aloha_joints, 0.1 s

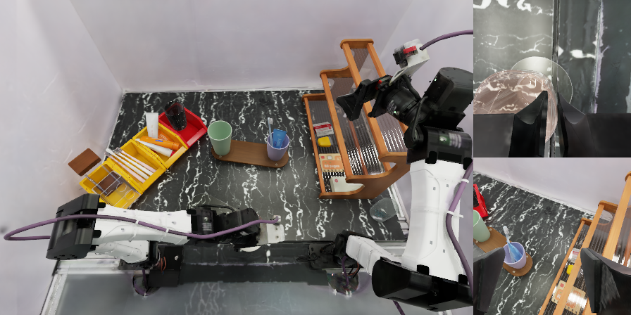R joints -14 63 81 -31 -39 -8, 324 -279 407, 89 42 -18, 43 -90 0, 89. L joints -82 78 44 -16 0 6, 44 -26 85, 8 -65 -76, -100 -4 -7, 6. Camera -123 11 849, 51 2 -86, 0 -100 -2
[-1.433, 1.354, 0.772, -0.280, 0.001, 0.111, 0.06, -0.240, 1.104, 1.413, -0.547, -0.684, -0.134, 0.99]

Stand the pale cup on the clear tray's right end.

[-1.434, 1.389, 0.764, -0.263, 0.012, 0.101, 0.00, -0.240, 1.104, 1.413, -0.547, -0.684, -0.134, 1.00]
